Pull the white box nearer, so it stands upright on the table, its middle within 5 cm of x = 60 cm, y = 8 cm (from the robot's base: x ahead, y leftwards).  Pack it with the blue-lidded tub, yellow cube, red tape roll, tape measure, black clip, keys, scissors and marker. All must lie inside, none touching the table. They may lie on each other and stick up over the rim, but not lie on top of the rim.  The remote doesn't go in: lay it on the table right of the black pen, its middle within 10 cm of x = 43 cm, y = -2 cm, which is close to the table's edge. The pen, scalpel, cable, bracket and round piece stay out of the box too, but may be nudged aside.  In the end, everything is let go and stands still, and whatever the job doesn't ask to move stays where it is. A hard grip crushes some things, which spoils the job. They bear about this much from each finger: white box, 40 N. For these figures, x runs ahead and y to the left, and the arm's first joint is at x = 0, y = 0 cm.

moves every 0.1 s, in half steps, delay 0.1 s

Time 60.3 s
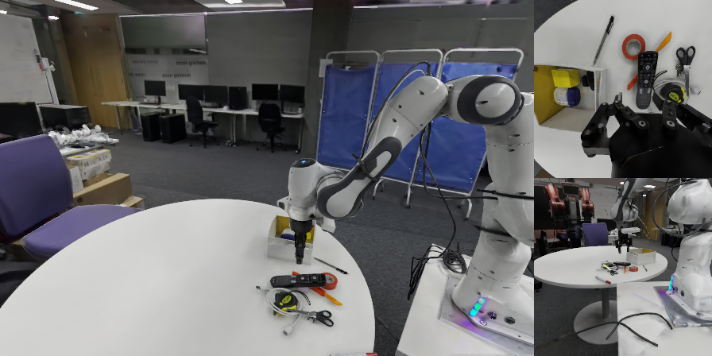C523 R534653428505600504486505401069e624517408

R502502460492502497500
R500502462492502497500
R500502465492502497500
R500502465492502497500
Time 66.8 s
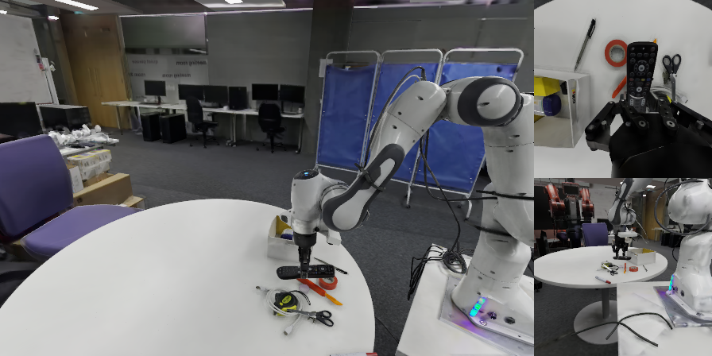C523 R537658417507600500488500401049e622518407

R494502503
R496504501
R497506500
R497506500
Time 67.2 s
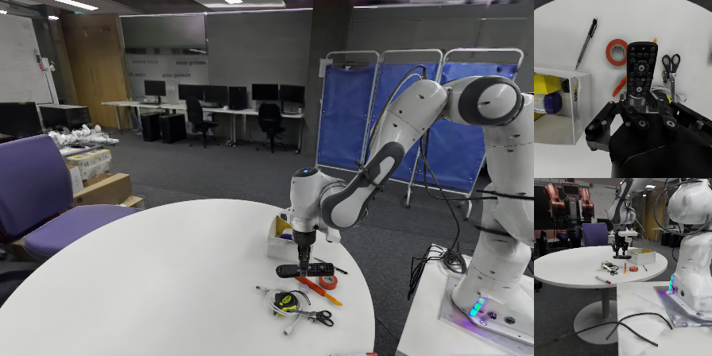C523 R537658418507600499489500401049e622518407

R497506500
R497506500
R497506500
R497506500
R497504500
hold
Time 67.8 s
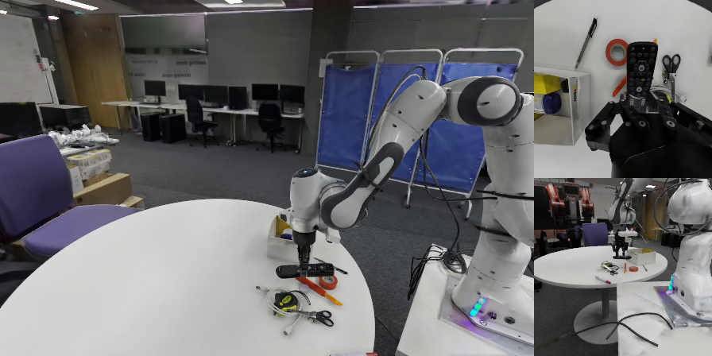C523 R537658418507600499490500401049e622518407

hold
hold
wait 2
R528502501501510501490
R556502505503522503490
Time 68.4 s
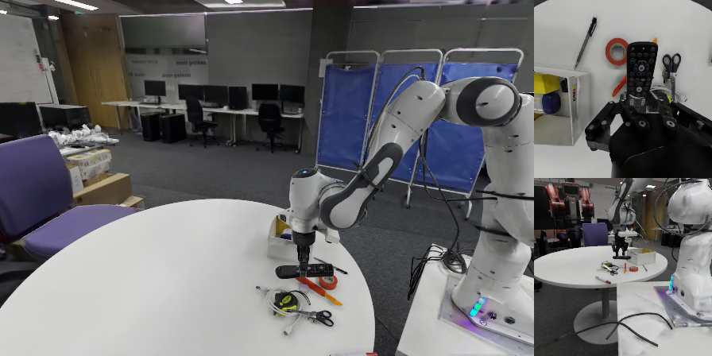C523 R536659418507600499489500401049e622518407

R583504508504530504490
R600500511507536507490
R610492510508538509490
R614486509508540509490
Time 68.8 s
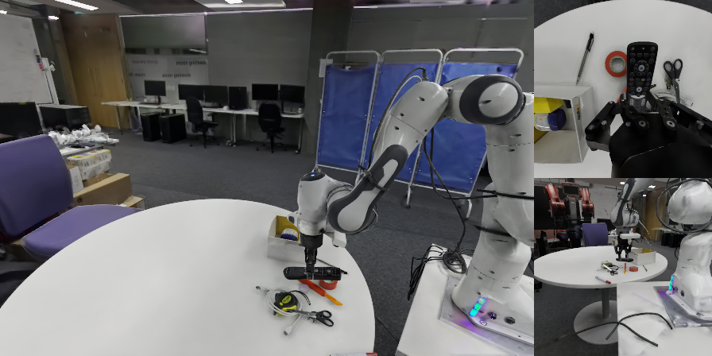C523 R547662419507600498476500403049e625516407

R616484511508540509490
R614484512509540510490
R611486520509542510490
R608486529509544510490
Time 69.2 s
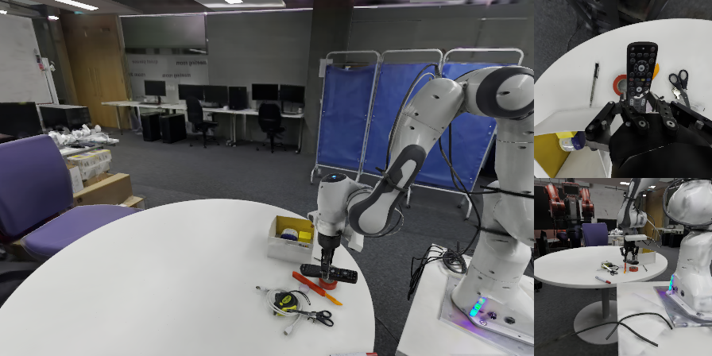C523 R559662421506600500461502408049e632512405

R599488542508546512490
R588490555509548513490
R575492567511548512490
R563494575509548510490
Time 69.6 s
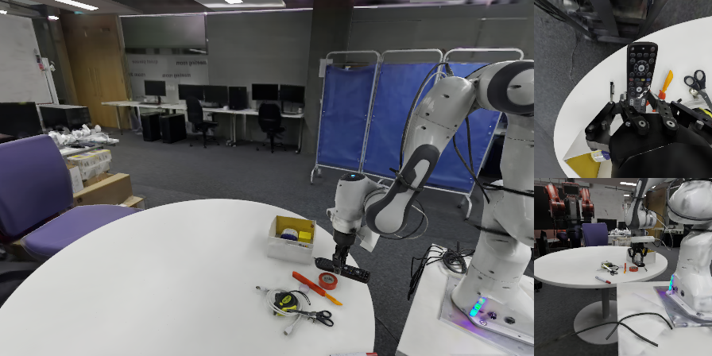C523 R573663429503600502439503421049e638509405

R550494579509546510490
R542496581509546510490
R536498584509544510490
R535500582509544510490
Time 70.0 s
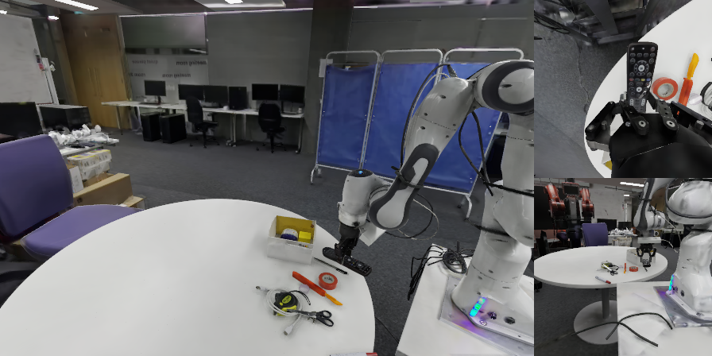C523 R579663442501600505423504437049e640508408

R532504582508542509490
R531510581508542509490
R528512583508544509490
R523514585508544509490
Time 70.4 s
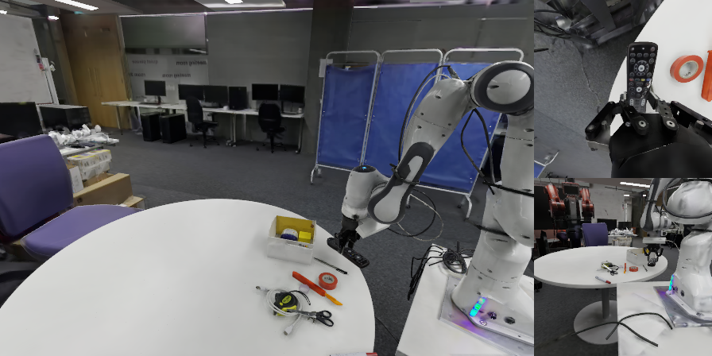C523 R584664455499600508411502454049e640509411

R513512561507532507490
R506522554505526506490
R501530545505524506490
R498534542505522506490
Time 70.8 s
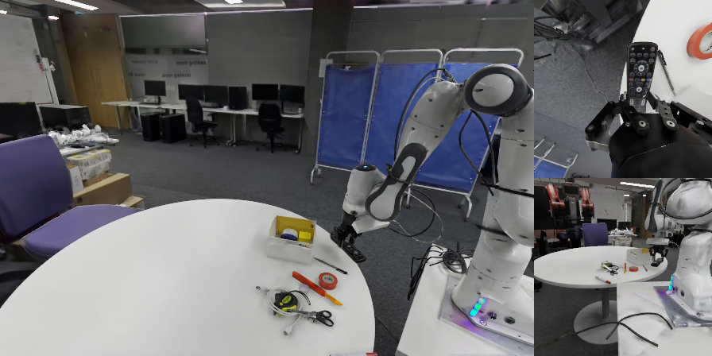C523 R587666464498599510405502467049e638511415

R494538532504516504490
R491538522504512504490
R488534514503508503490
R487530509503506503490
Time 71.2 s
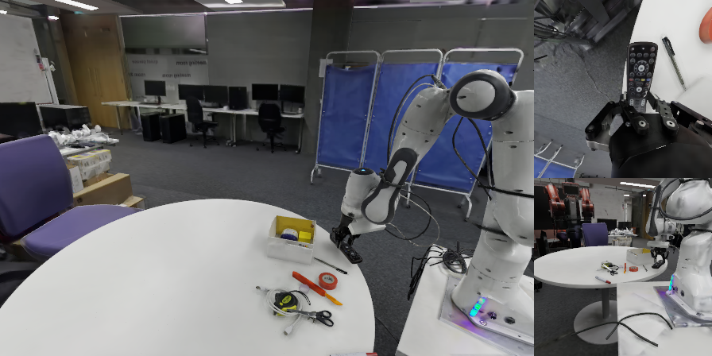C523 R587670468499599511404502472049e634514418

R487524507501506504490
R486522505503506506490
R487520504503504506490
R490520504503504506490
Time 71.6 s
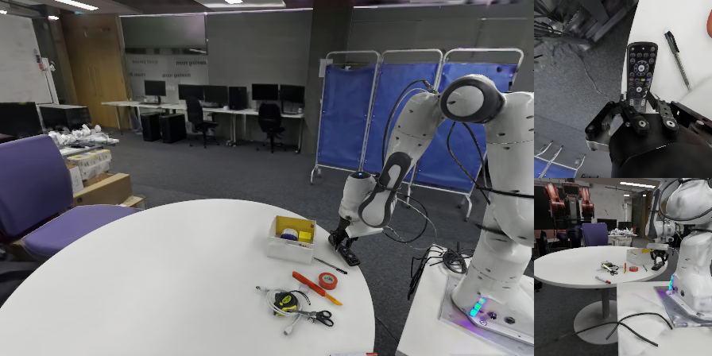C523 R585674469499599511404502472049e630517420

R491514502501504504515
R493508501501504504515
R494504500503504503515
R496504498503504503508
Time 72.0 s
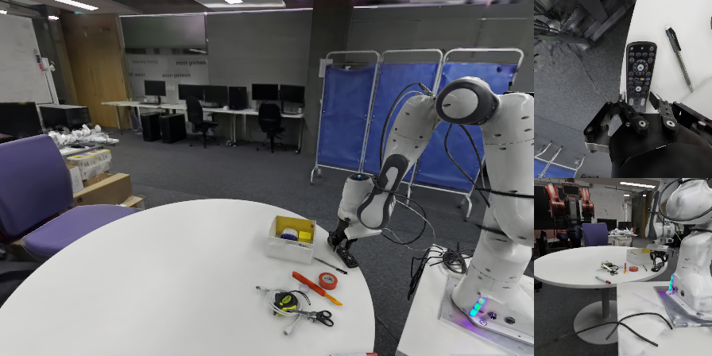C523 R585675469498599511404501473064e629518421

R497504497
R497504497
R499502499
hold
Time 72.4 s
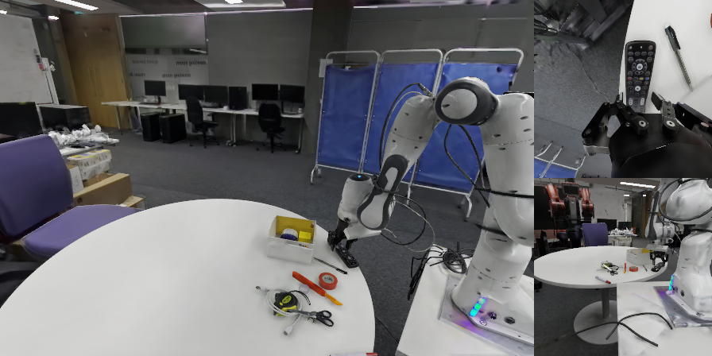C523 R584676469498599511404501474064e629518421

hold
R504500499
R504498499
R504498499
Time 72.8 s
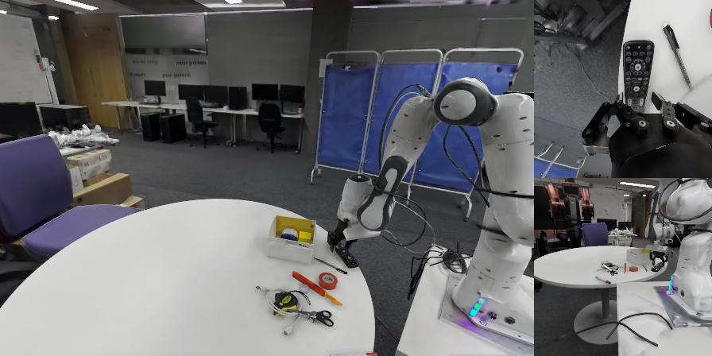C523 R584676469497599512403500475064e628518421

R504498499
R503498497
hold
hold
hold
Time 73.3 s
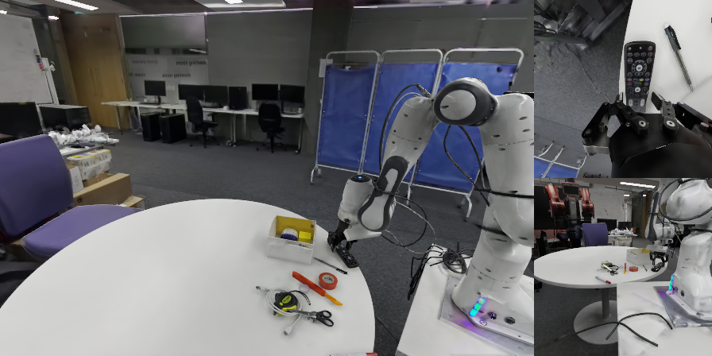C523 R584676469497599512403500474064e628518421

hold
hold
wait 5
R500454500
R500412497
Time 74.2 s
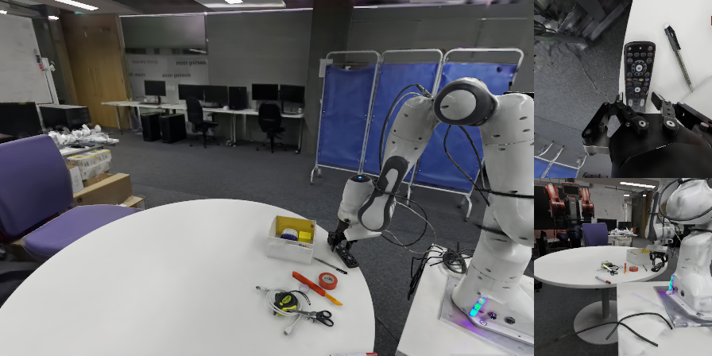C523 R584676469497599512403500474064e629518420

R493404474497504500500
R488410446493508498500
R485440422492512497472
R483470410490514495472
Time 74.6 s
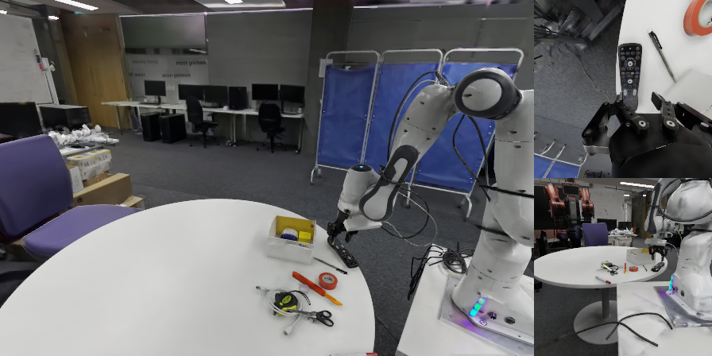C523 R581663465496599512403498477061e636512414

R483490410490514495475
R481500414489514494486
R479502418489516494500
R475502417490516495500
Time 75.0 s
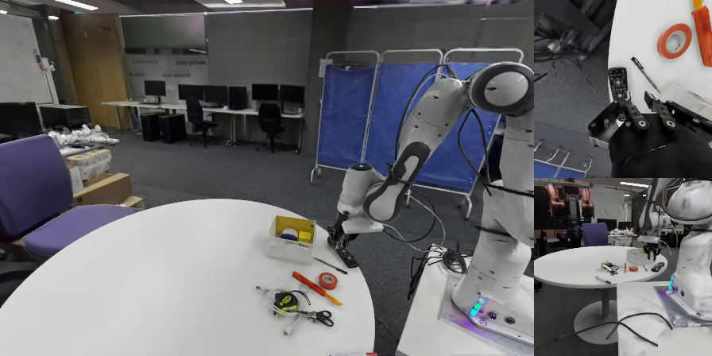C523 R577662452497600509401499484036e639509409

R472500417490516495500
R473498414489516497500
R483498437490512495500
R484496444490512495500
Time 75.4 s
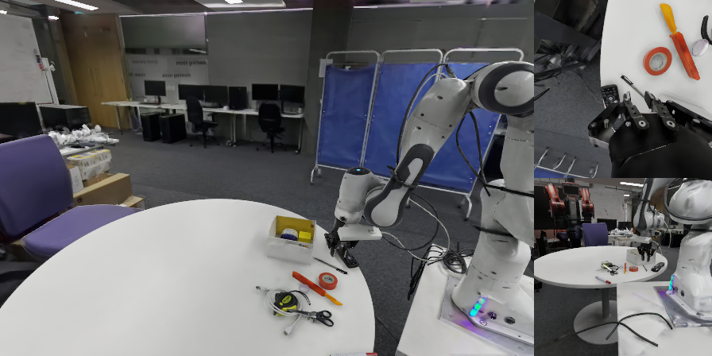C523 R572662441498600506401498490036e638509406

R485496448490512495500
R485496448490512495500
R486496458493510495500
R487498463493508495500
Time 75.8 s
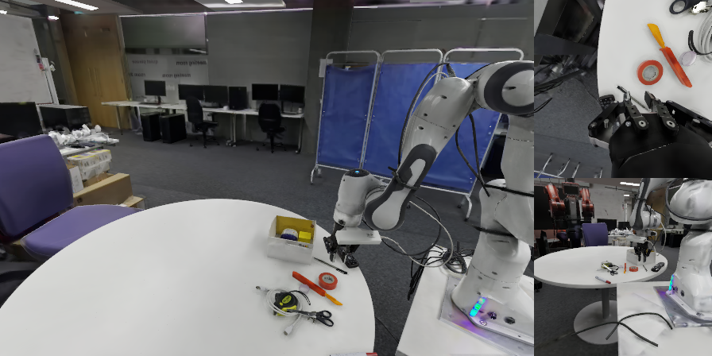C523 R571662435498600504400498495036e638509404

R489498467493508495500
R489498470493506495500
R489498470493506495500
R487498471493506495500
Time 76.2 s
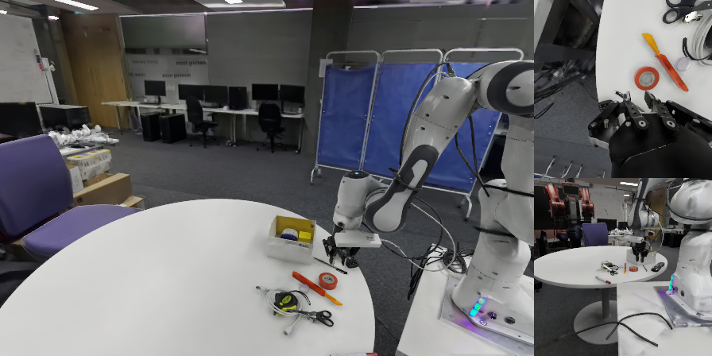C523 R570662431498600503400498497036e637509403

R487496471493506495500
R486496472493506495500
R487496477493506495500
R488496481496504496500
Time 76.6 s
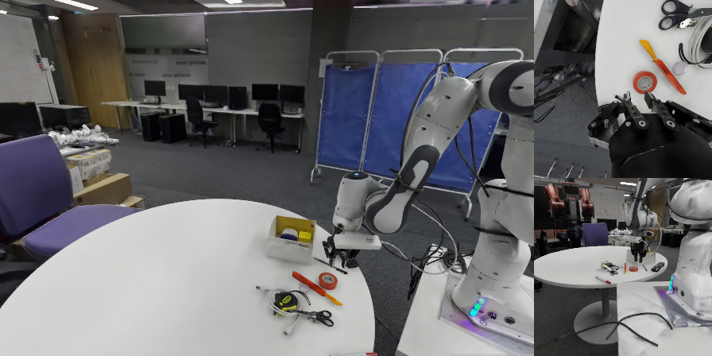C523 R569662428498600502400498499036e637509403

R491498487496502496500
R492498488496502496500
R495498491496502496500
R493498493496502496500
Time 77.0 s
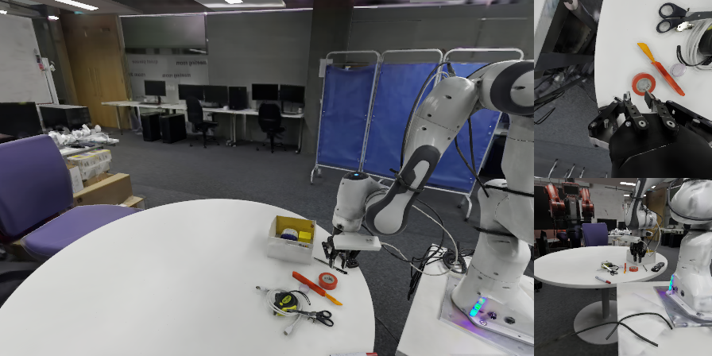C523 R568662427498600502400498499036e637509402

R493498493
R493498495
hold
hold
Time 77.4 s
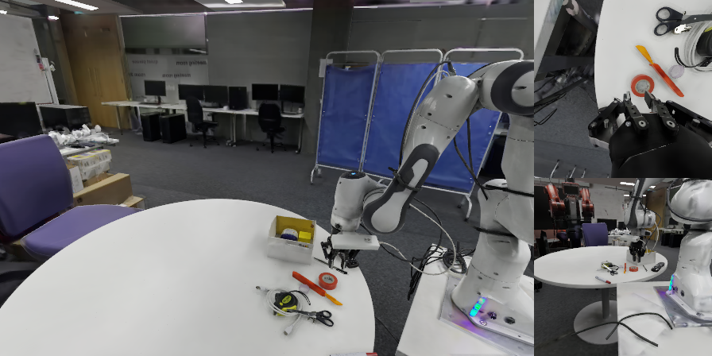C523 R567661426500600500400500501036e637509402

R501504501
R503504503
R503504503
R503504503
R503504503
R501504501
R501504501
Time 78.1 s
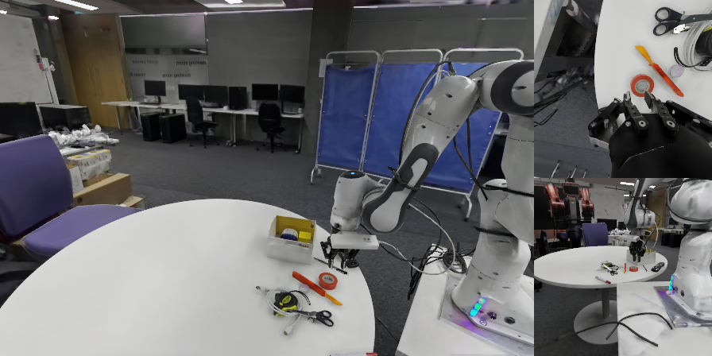C523 R567661426500600500400500501036e637509402

hold
hold
hold
hold
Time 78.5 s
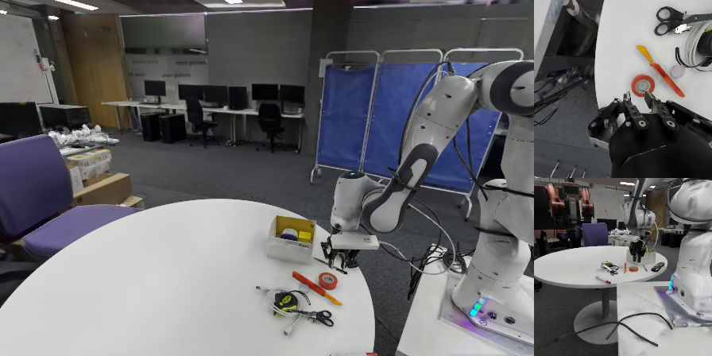C523 R568662427501600500400501500036e636509403

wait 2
R499520499
R499542499
R497556500
R496564501
R494560503
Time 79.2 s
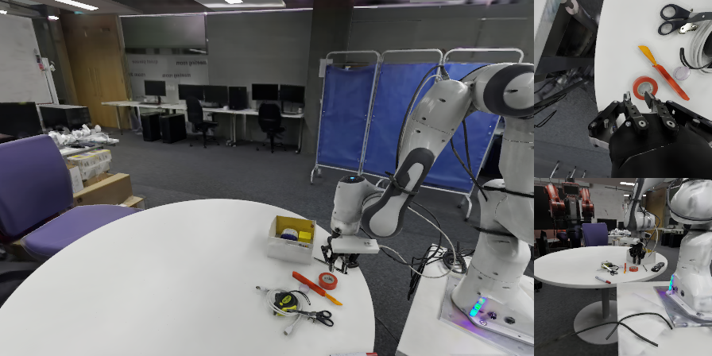C523 R569666426501600500400501500036e633511403

R490554504
R487544504
R486536505
R486526505
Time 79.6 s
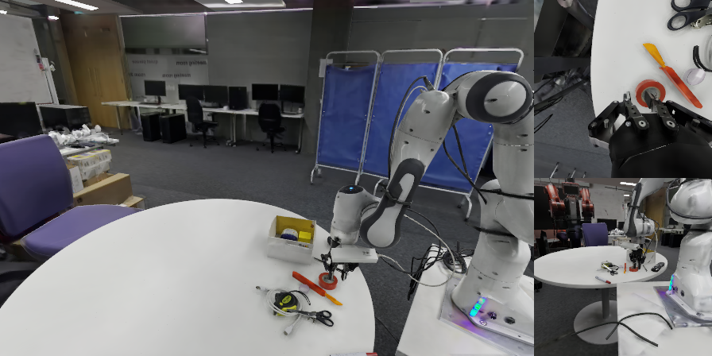C523 R569674426502600500400502500036e626515405

R488518505
R488510505
R490504504
R490502504
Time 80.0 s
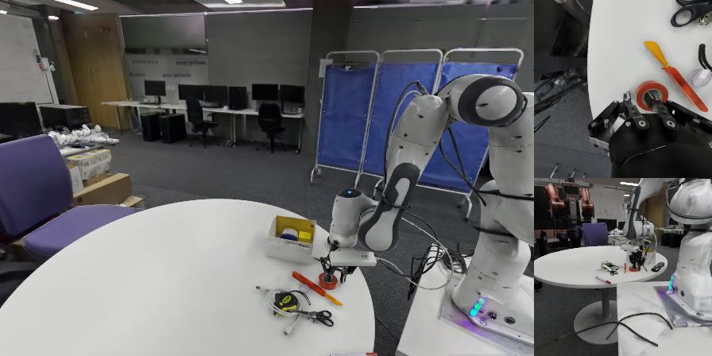C523 R569677426502600500400502500036e624516406

R490500504
R490500504501500504464
R493502504500500503464
R496502501501500501467
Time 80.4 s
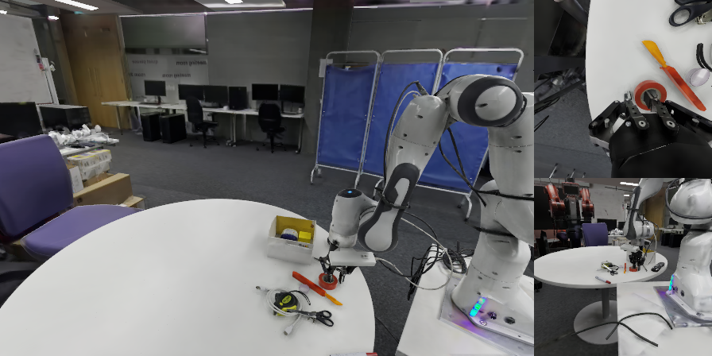C523 R568676426501600500400501500028e624517406

R499502501500500500477
R500502500500500500482
R500502500500500500482
R500502500500500500482
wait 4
R500466500
R500432500
R501396499
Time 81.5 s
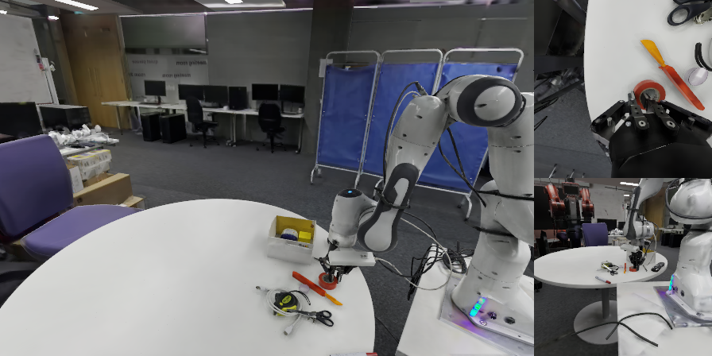C523 R567676426500600500400500500018e624516406

R506368497
R513386496
R519416494
R527450491
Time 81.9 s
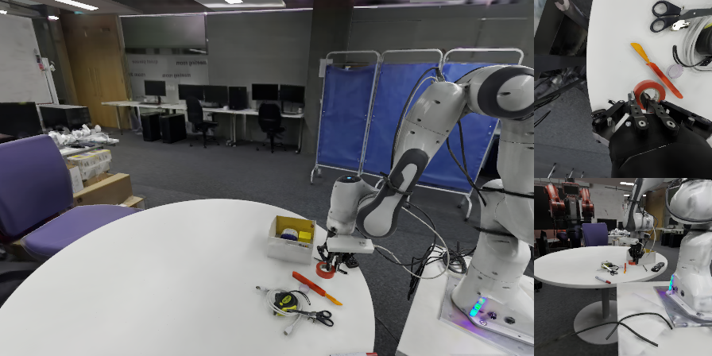C523 R564662427498600500400498500018e633511404

R532474490
R530484491500500494490
R527484494
R520480495
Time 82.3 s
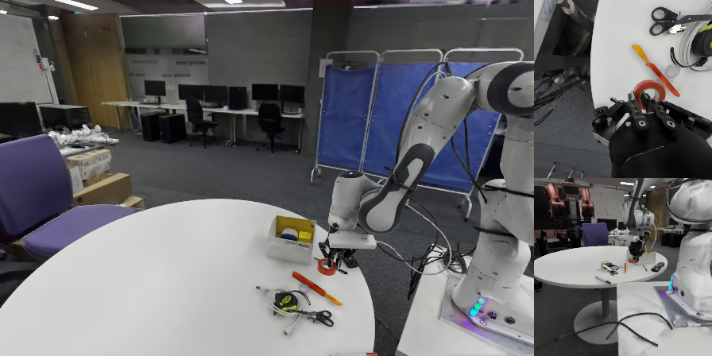C523 R566662427499600500400499499018e637509403

R512482495
R507486496
R503492497
hold
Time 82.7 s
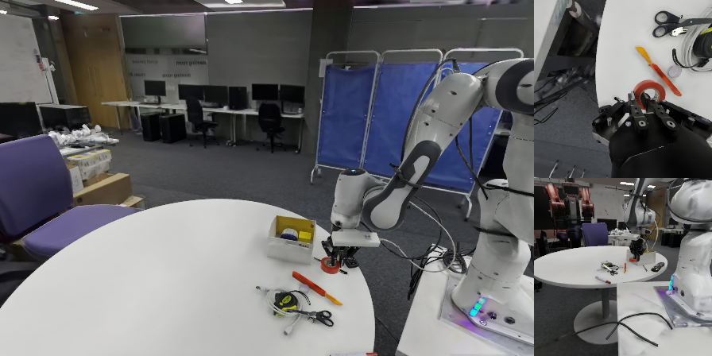C523 R568659426500600500400500500018e639508402

R499504501
R497506503
R497506503
R496506501
R496506501
R496506501
R496506501
R496506501
R496504501
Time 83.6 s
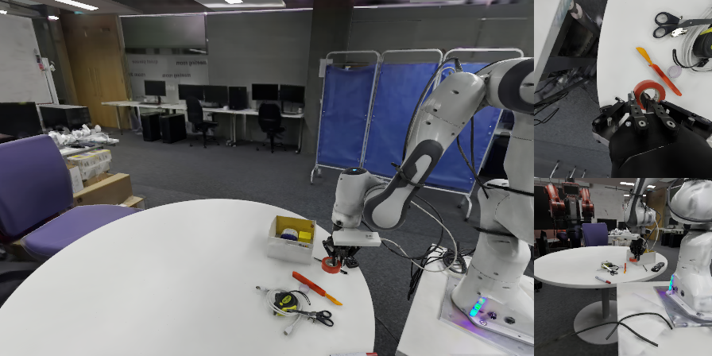C523 R568659426500600500400500500018e640508402

R494502503
R493502501
R493500501
R494500503
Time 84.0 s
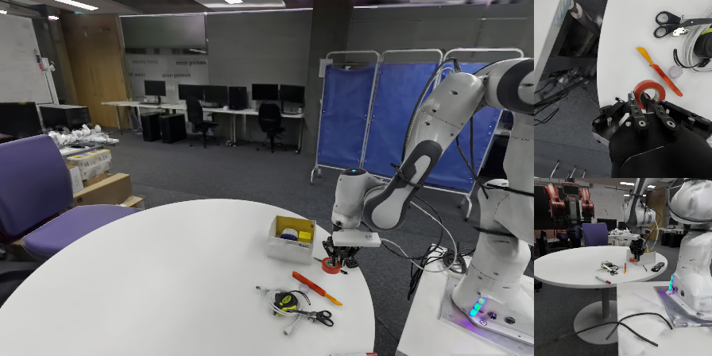C523 R568659426500600500400500500018e639508402

hold
hold
hold
hold
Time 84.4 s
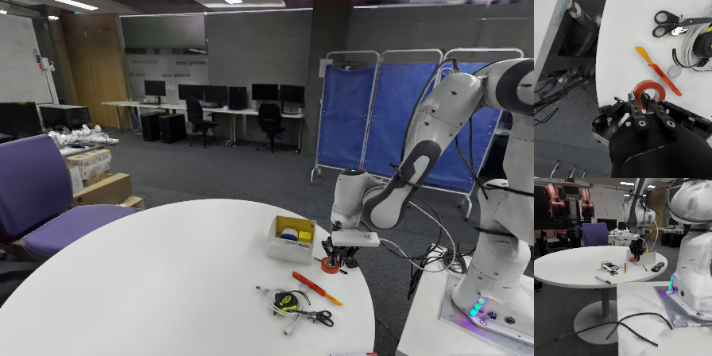C523 R568659426500600500400500500018e639508402

hold
R479468525500492500490
R460436551500486500490
R449424569500482500490
R449422577500480497490
R453438576500476497490
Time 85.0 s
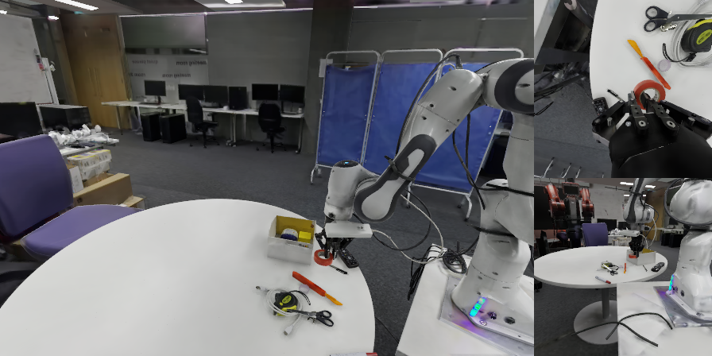C523 R559652434499600501400499495018e639508403

R454454572499474496490
R454474572499474496490
R450490573497474494490
R447502573497474494490
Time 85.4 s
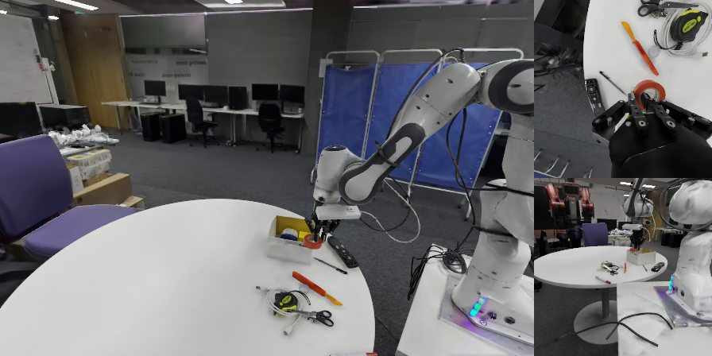C523 R552645445498600502401498484018e638509405

R443508574496474496490
R442510573496474496490
R439508572496476496490
R436506569494476497490
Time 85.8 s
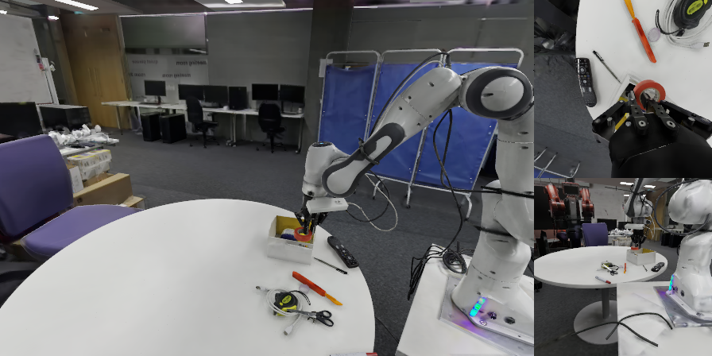C523 R544646456499600503404500473018e631513410

R435504568494476497490
R435510565493474498490
R435518562492472497490
R443542550492476497490
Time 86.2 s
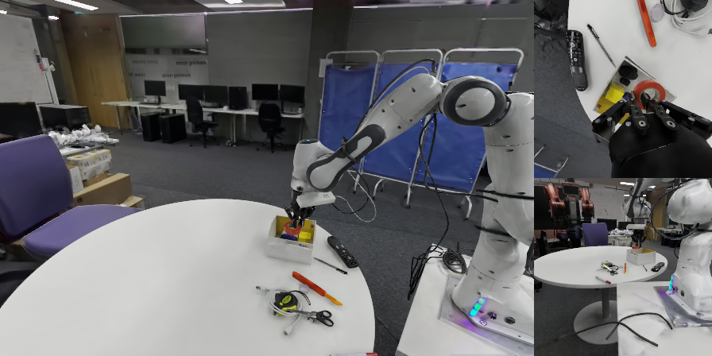C523 R536646467499600503407501462018e623519415

R449562539493482498490
R461582520493488498490
R471592504493492498490
R477566499493494501490
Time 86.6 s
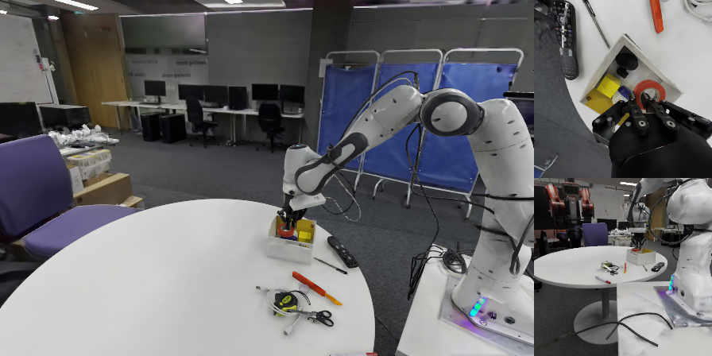C523 R531657472502600502410503457018e616527419

R479558498496496504490
R480550499496496504490
R483546499496496504490
R485534498496498504490
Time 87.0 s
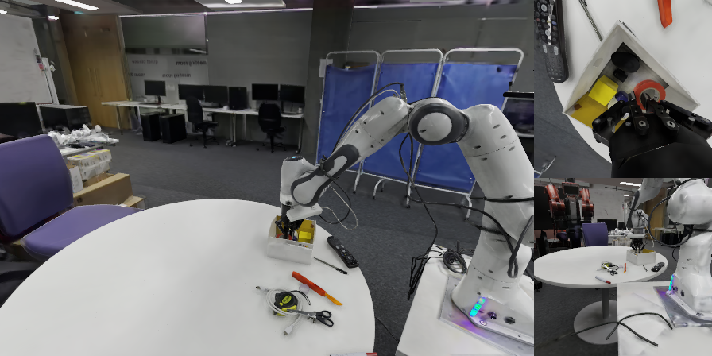C523 R530666472503600502410503457018e611532421

R485530498495498507490
R486526497495498507490
R487524495497496506490
R489522497496496504490
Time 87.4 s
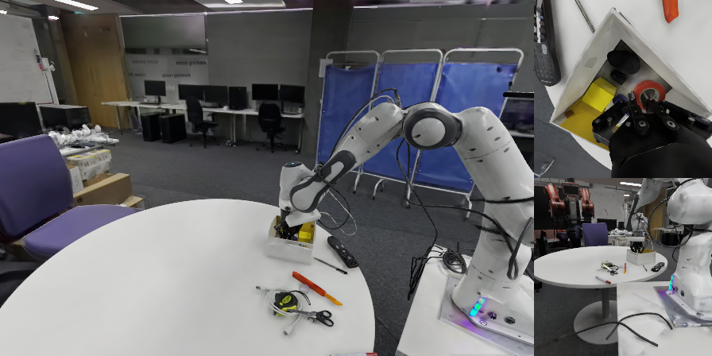C523 R530671472502600502410503457018e609535422

R489520497496496504490
R487518498496496504490
R487518498497496506490
R487518498497496506490
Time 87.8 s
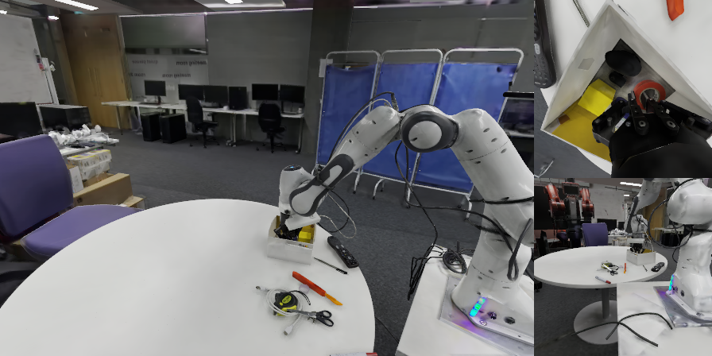C523 R529674472502600502410503457018e608537423

R490512498497498506516
R490506498496498504516
R490502498496498504516
R490502498496498504508
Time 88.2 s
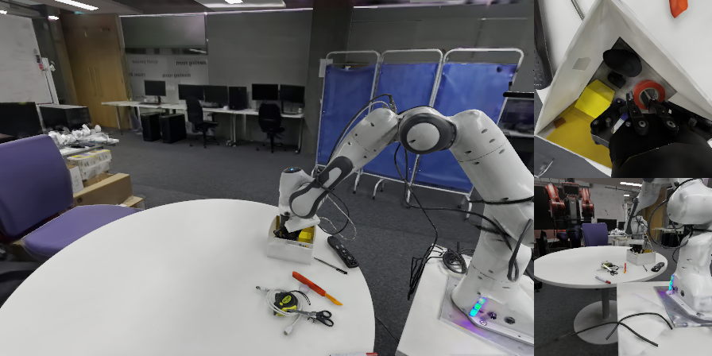C523 R529675472502600502410503457034e608538423

R492502497496498504500
R492500497496498504500
R493500498496496504500
R494500500
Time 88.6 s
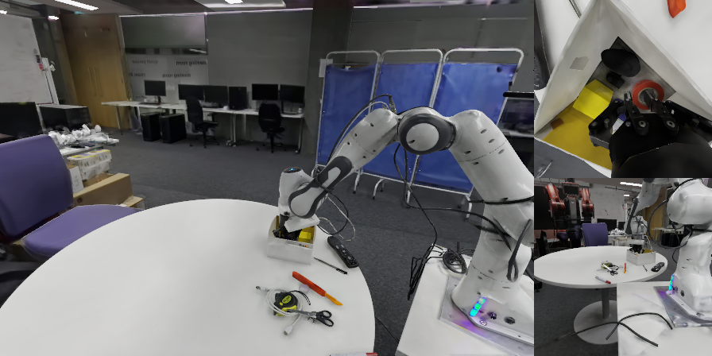C523 R529675471501600501410501456034e608538423

hold
hold
hold
hold
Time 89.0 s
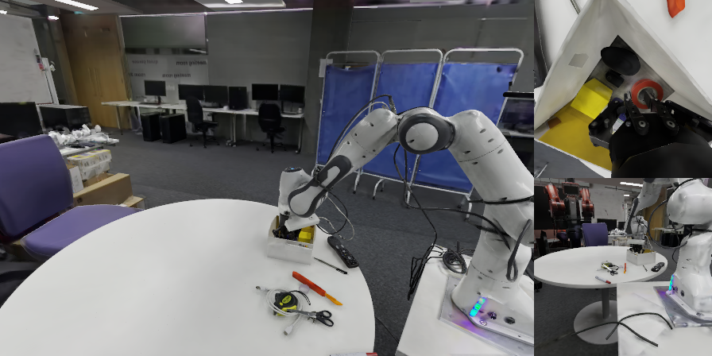C523 R528675472500600500411500455034e608538424

hold
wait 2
R503450500
R503402500
R504356499
